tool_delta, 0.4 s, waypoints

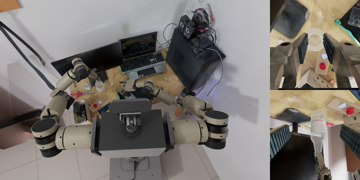R -156 1088 637, -79 56 24, -29 0 -96, 76. L -313 1026 671, 14 96 24, 84 1 -54, 26. Camera 1236, -1 87 49, 100 2 0

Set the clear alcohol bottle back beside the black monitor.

R500500500 L494501517500500500474
